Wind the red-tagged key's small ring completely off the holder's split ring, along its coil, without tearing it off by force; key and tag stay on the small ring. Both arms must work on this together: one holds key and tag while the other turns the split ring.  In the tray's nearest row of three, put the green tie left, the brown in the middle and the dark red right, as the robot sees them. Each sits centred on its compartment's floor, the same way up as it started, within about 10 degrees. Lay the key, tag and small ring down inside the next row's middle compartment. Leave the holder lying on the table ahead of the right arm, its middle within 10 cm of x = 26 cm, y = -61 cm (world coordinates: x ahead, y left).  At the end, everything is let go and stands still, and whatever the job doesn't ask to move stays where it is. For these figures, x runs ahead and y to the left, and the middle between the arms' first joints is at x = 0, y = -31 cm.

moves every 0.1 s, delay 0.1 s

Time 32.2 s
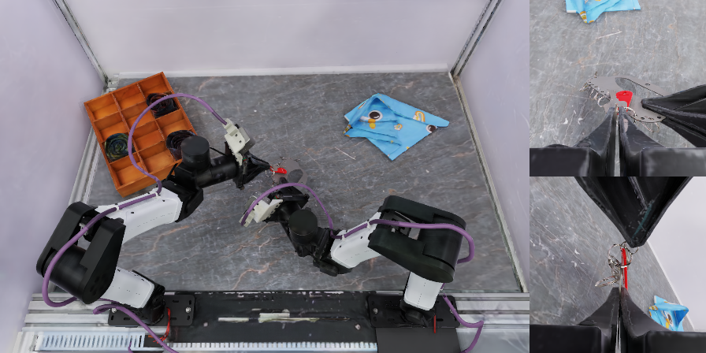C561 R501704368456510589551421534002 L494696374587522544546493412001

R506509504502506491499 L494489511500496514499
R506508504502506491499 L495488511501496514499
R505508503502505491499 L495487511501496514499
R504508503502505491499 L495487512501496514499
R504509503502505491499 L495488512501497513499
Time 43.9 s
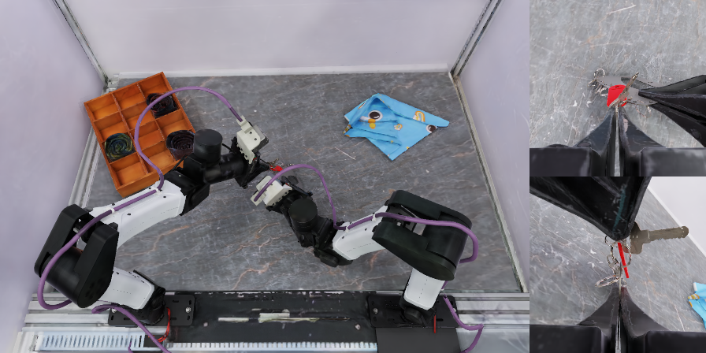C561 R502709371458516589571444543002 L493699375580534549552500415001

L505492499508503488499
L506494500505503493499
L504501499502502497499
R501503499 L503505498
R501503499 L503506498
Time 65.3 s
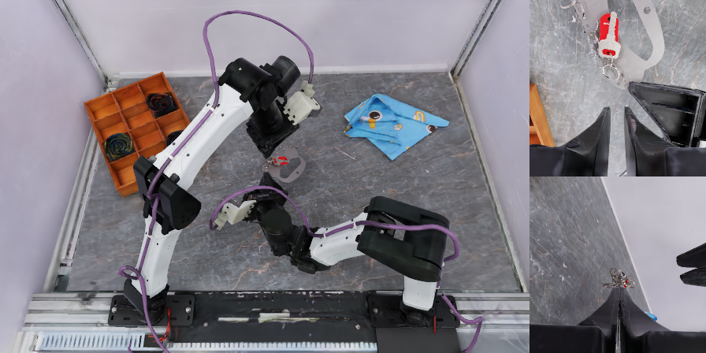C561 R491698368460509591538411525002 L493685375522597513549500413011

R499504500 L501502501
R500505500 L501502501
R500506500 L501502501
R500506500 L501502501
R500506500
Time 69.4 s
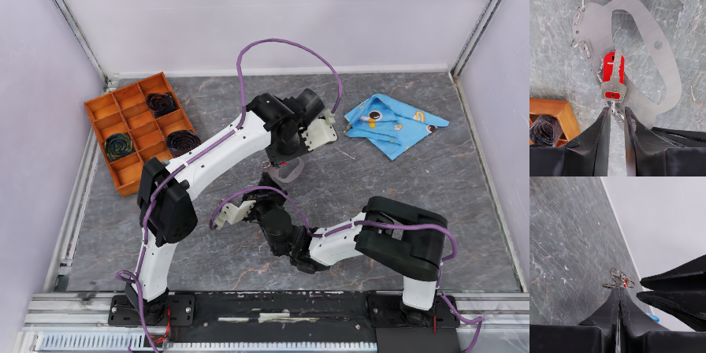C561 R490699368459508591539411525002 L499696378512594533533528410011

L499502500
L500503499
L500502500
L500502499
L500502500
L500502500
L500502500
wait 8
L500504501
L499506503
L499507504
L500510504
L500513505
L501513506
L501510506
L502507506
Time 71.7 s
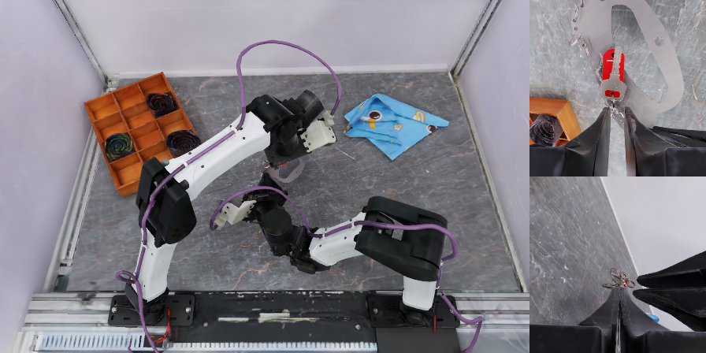C561 R491699368459508591538411525002 L498697378511594533533528410011

L501507505
L501507505
L501507505
L501507504
L501505502
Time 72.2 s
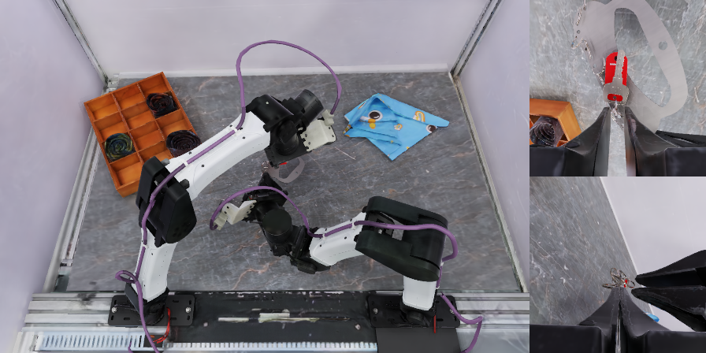C561 R491699368459508591539411525002 L498698379512594533533528410011

L501503501
hold
hold
hold
hold
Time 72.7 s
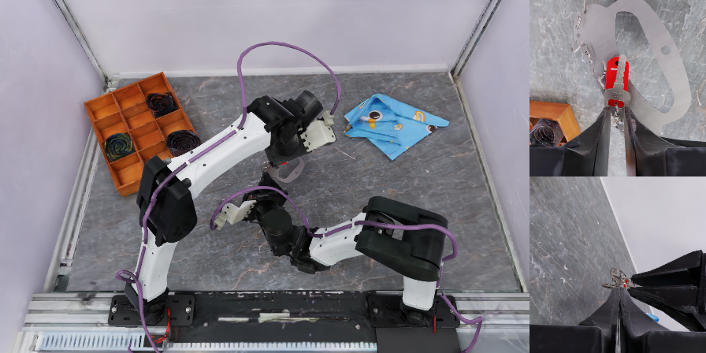C561 R491699368459508591539411525002 L498700380512594533533528410011

hold
L500498499
L500498499500500500495
L500499499500500500495
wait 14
L500499500500500500496
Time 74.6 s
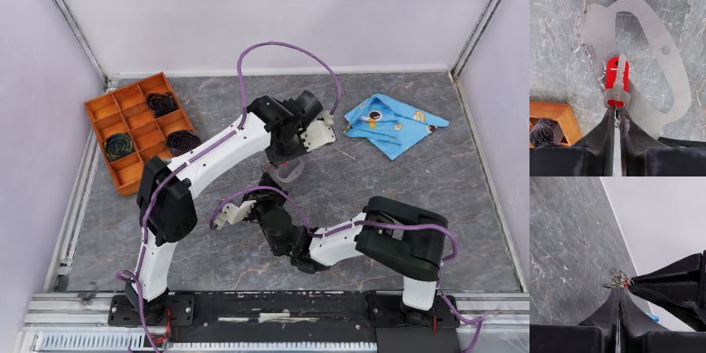C561 R491699368459508591539411525002 L498700380512594533533528410004

hold
hold
hold
hold
hold
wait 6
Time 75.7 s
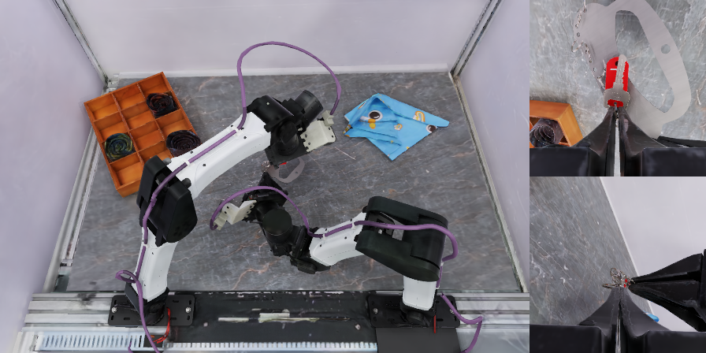C561 R491699368459508591539411525002 L498699380511594533533528410002

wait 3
R500501499499501501499 L501499500502500495498
R500502499497501502500 L501499500503499490499
R500503499496502503499 L501498500504499485499
R500501499496503504499 L501494499505498482499
R500499500496503507500 L501490500505498478499
R500498500496503509499 L502489500506498476499
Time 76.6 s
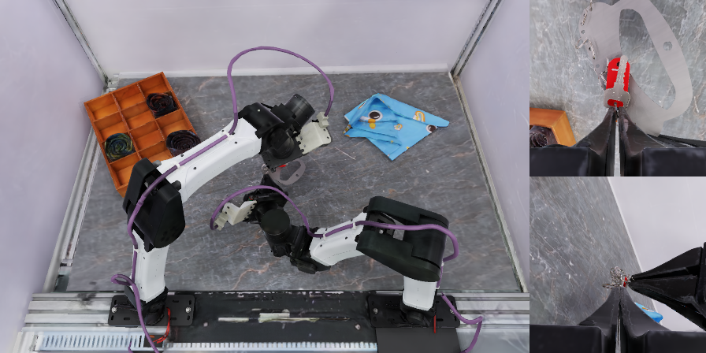C561 R491701368460512591538412528002 L497701379520591535536527410002

R500498500496502510499 L503489501507497473499
R500497500496502510499 L505488502508497472499
R500497500496501510499 L507488502508497471499
R501498500496501510500 L507488502508498471499
R502500500496501511499 L508488502508499470499
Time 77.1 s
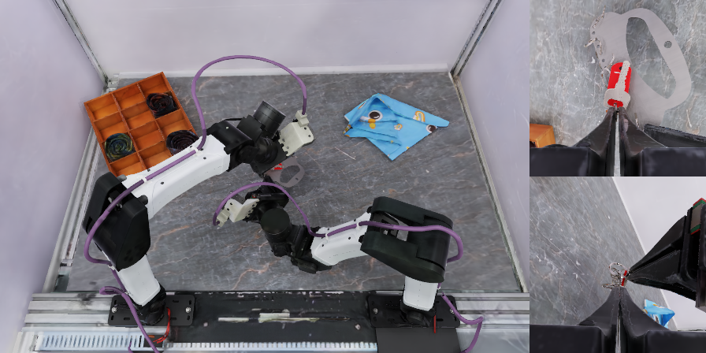C561 R491701367461513591545417531002 L495700377540581542544523413002

R502502499495500511499 L508488502508500470499
R503503499495500511499 L508487501508501469499
R503503500495500511499 L509484502509501468499
R503503501494500511500 L509482502509502468499
R503504502494500511499 L508481502510502468499
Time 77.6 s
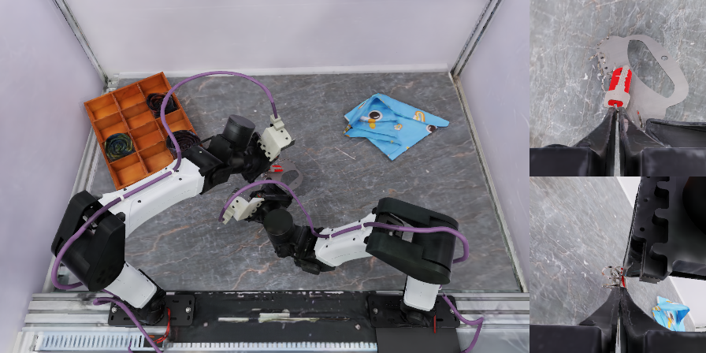C561 R493702366460513591554423535002 L493702376561564547551514415002

R504503502494499511499 L508480502511503468499
R504504502494499511499 L507479501512503468499
R505504502494499511499 L507478500512504469499
R504503503494499512499 L507475500513504469499
R505503503493499512499 L505474499514504469499
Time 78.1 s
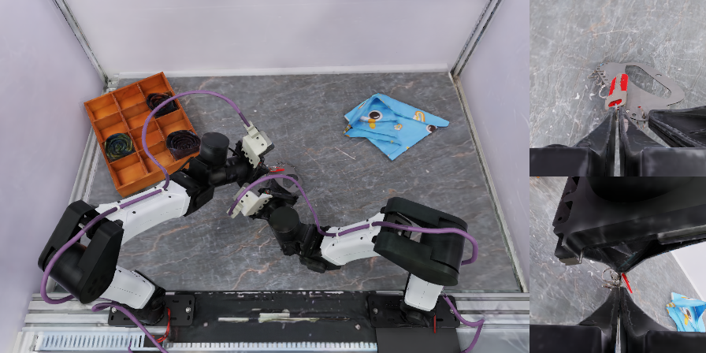C561 R495702367459514590562431538002 L493703375577540550553504415002

R505504503493499512499 L503475498514504469499
R503506502494499509500 L504478498511504476499
R501509501495499505499 L505481497508504483499
R499508501496499503499 L504480497507503489499
R498506500497499502500 L502484497506503492499
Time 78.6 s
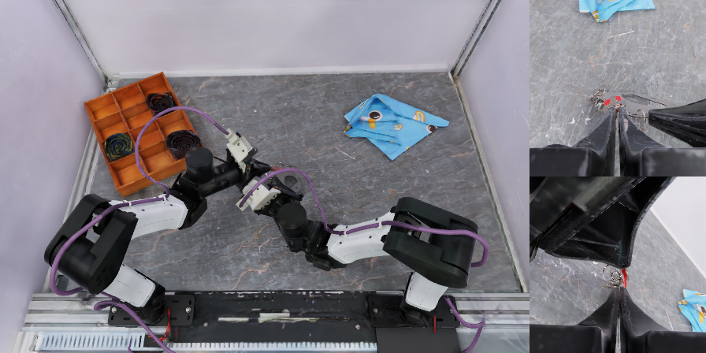C561 R497702367458514590568440541002 L494700376584516551552499415002

R499505500 L500491496503502494499
R499505501 L499495496502501495499
R499504501 L498497497501501497499
R499503501 L499497499
R499503500 L500497500
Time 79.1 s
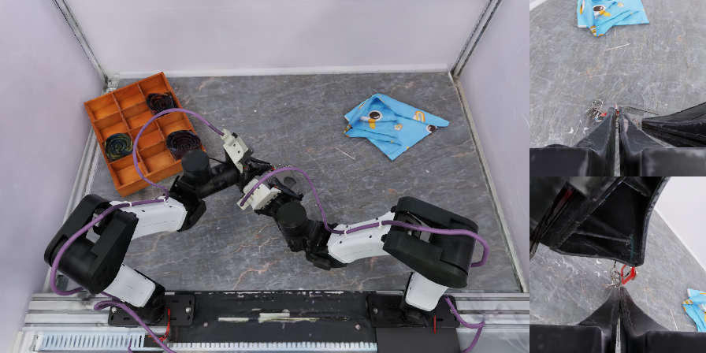C561 R496702367457515589569441543002 L495697375586510550550499414002

R500503500
R500503500
R500503500
R500503500
R500503500
R500502500
R500503500
R500502500
R500502500
R500502500
R500502500
R500502500
R500502500
R500502500
R500502500
R500502500
R500502500500500499517
R500502500500500499517
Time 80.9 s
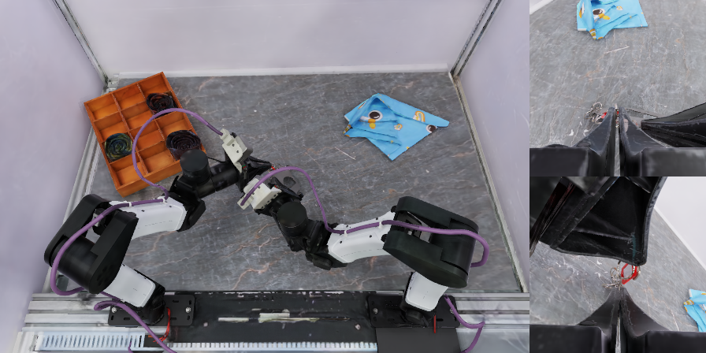C561 R496702367457515589570442543002 L495696375586509550550499413002

R500501500500500499515
R500497500
R499495500
R499495500
R499495500
R499495500
R500495500
R500495500
R500495500
R500496500
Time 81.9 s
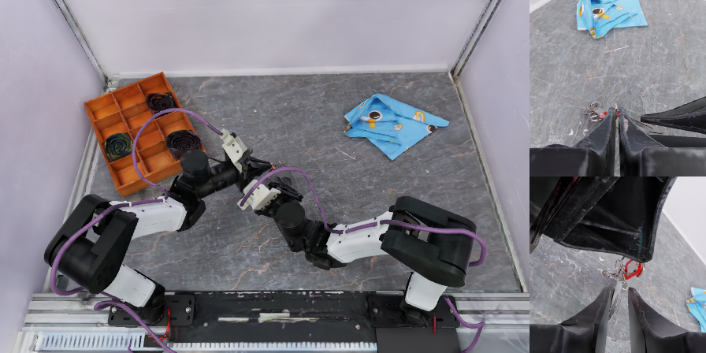C561 R496704367457516589569442544018 L495697375586509550550499413002

R503501501
R506505501
R509510502
R511514502
R508513502
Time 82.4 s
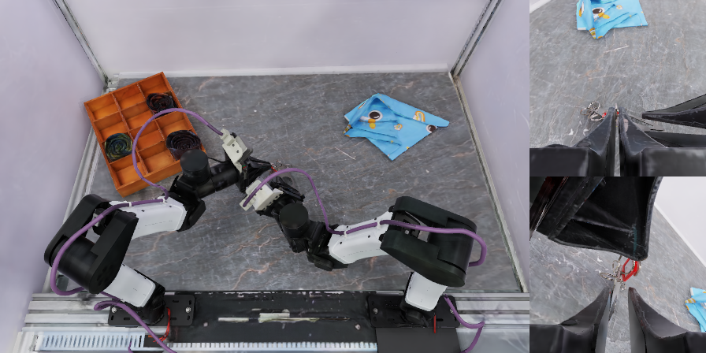C561 R498704367457514589570442543018 L495697375586509550550499413002

R505514503
R503514504
R502514505
R502514506
R501514506
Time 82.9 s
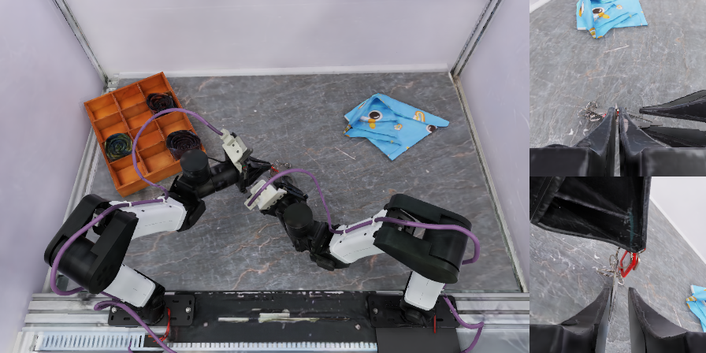C561 R499706369458514590570443542018 L495697375586509550550499413002

R500513507
R500511505
R499508503
R498505501
R498505501
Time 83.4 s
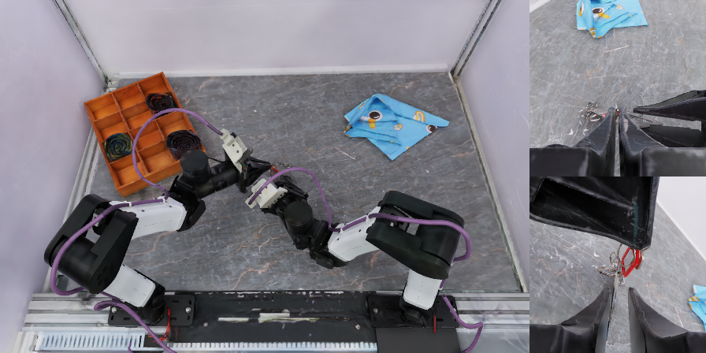C561 R500709371458514590570442542018 L495697375586509550550499413001

R499505501
R499506501
R499505501
R499504501
hold
hold
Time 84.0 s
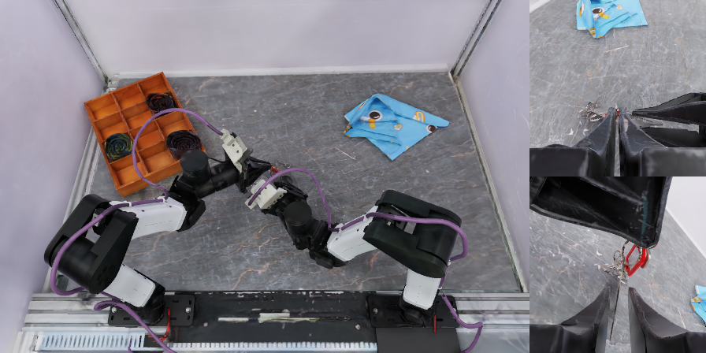C561 R500710371457516589569442543018 L495697375586509550550499413001

hold
hold
R500499500500500500493
R500499500500500500493
R500499500500500500494
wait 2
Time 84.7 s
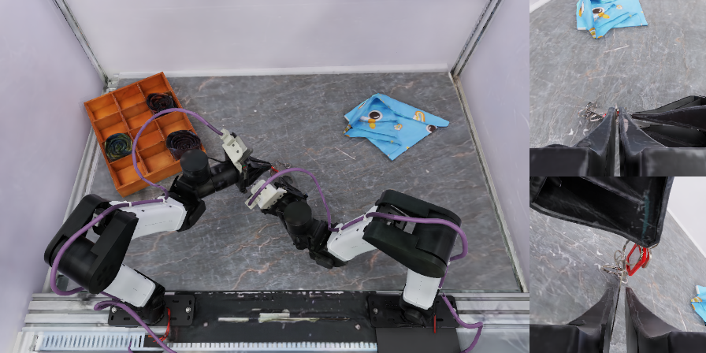C561 R500710371457516589569442543011 L495697375586509550550499413001

hold
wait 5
R500499500500500500490
R500499500500500500490
hold
L500498501
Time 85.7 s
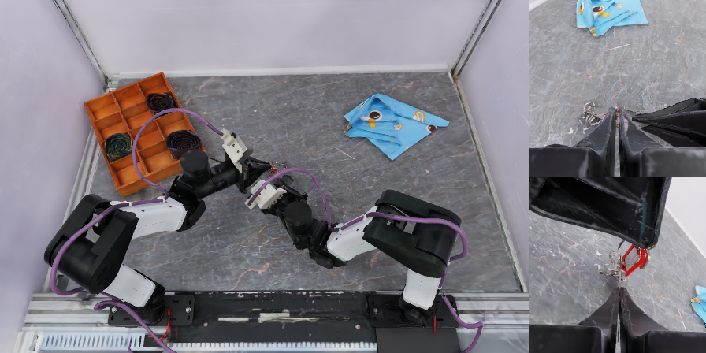C561 R500710371457516589569442543002 L495697375586510550550499413001

L500498501
L500498501
L500498500
L500498500
L500498500
L500498500
L500498500
L500498501
L500498500
L500498500
L500498500
hold
L500498500
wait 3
L501499501497500505499
R500499500 L502499501494500512499
R500498500 L503499502490500517499
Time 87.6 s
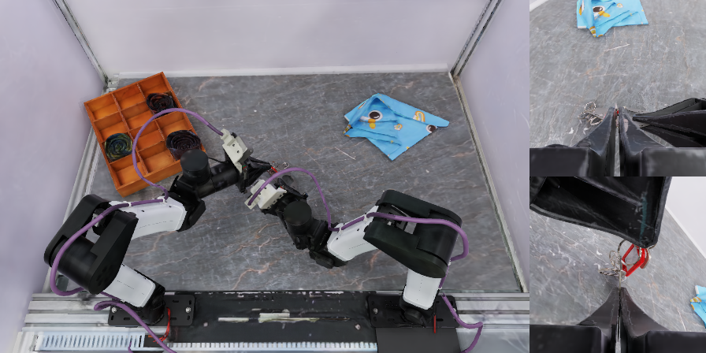C561 R500710371457516589569442543002 L495697375586511550550499413001

R500498500 L503500503488500521499
R501501499501500499499 L503503501487499523499
R502504498 L501507499486499524499
R502505498500500497499 L499508498486499524499
R502505498500500497499 L498509498486500524499
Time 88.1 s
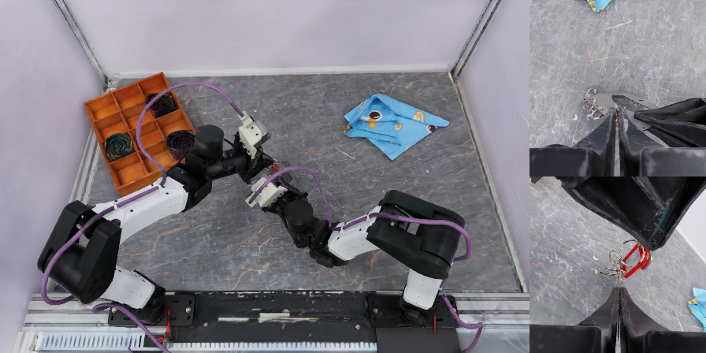C561 R499708371457513589570443542002 L496695377581536547550500414001

R502507497499500496499 L497510498489500519499
R502508497499500496499 L497511498492500513499
R502508497499500496499 L496510496495500508499
R502507497499500496499 L498509496496500505499
R502506498 L500507496497500504499
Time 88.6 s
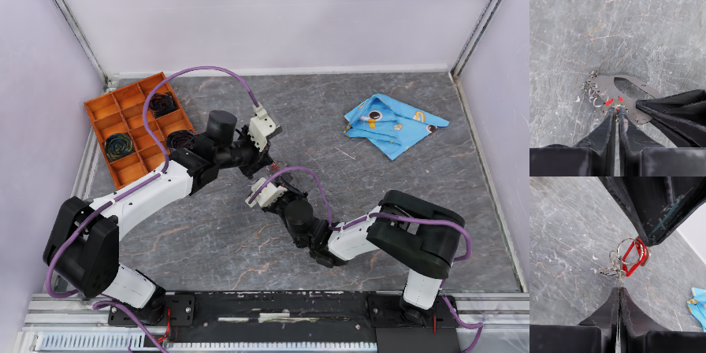C561 R500708371457514589570442542002 L496695377574551544551501414001

R503504499 L501506497497501503499
R503504500 L501505498497501503499
R503503500 L501504498
R502502499 L500504498
R502502499 L500503498
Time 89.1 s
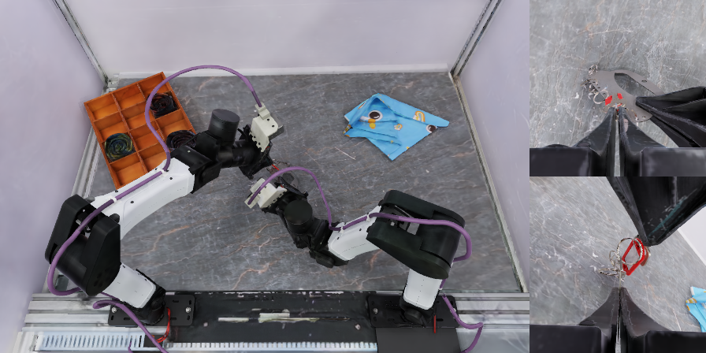C561 R500709371458515589568441542002 L496696377572554543551501414001

R501502500 L500503499
hold
hold
hold
hold
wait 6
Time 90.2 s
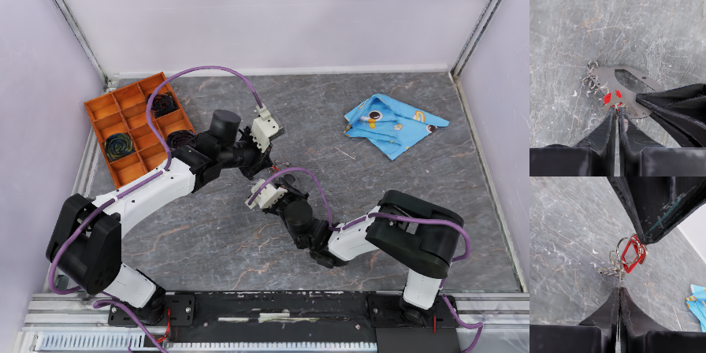C561 R500710371458516589568440542002 L496697376572555542550500414001

hold
R498496498 L500499499501500498499
R496494495
R495493494 L500499499502500497499
R493491492 L500499499502500496499
R493488492 L499499499502500496499
R493484492 L499497499502500497499
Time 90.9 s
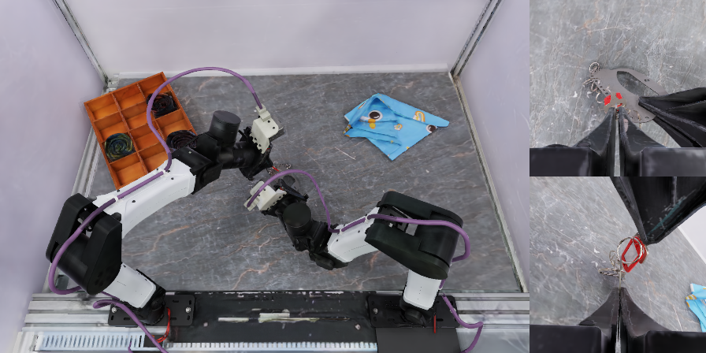C561 R500710370459516590568440542002 L496698376572555542550500414001

R493481493 L499495499502500497499
R492478494 L499494499502500497499
R491479495501499503499 L499495500
R493482495 L500497500
R496484495 L500500501
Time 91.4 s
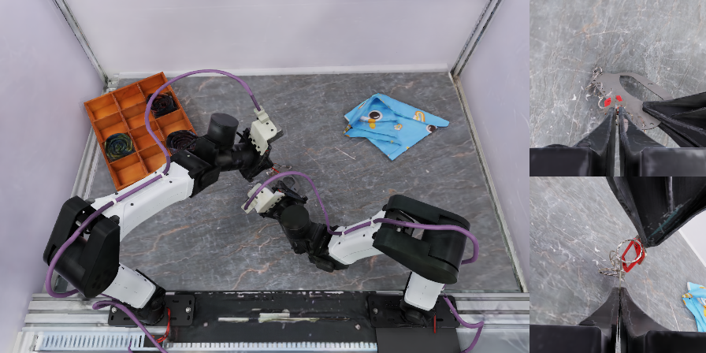C561 R500708368459516590567439542002 L496697376574552543549501413001

R498486494501499502499 L499501501
R499487493 L498502501
R499489494 L498502501
R499491495 L498503501
R498491495 L498503501
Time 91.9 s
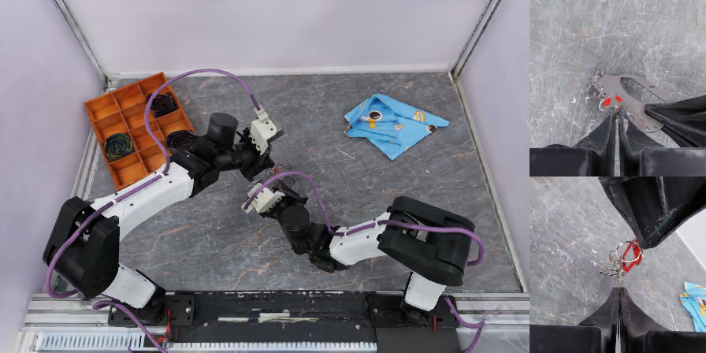C561 R500706367460516590568439541002 L497696376575551543549501413001

R498491495 L498503501
R498491495 L498503501
R497492495 L498503501
R495493496 L497503501
R496496498 L497503502
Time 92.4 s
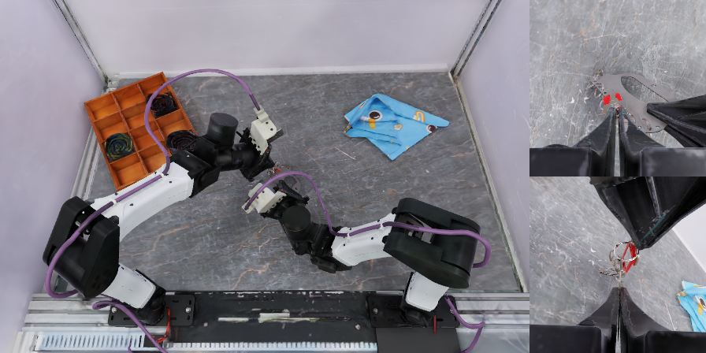C561 R500704366460515590568439541002 L497696375575551542549500413001

R498501499 L497502502
R498501500 L497502502
R498501500 L497502502
R498501500 L498502502
L498502502
L498501502
L498501502
L498501502
L499501502
L499500502
L499500502
L499500502
hold
L499500502
hold
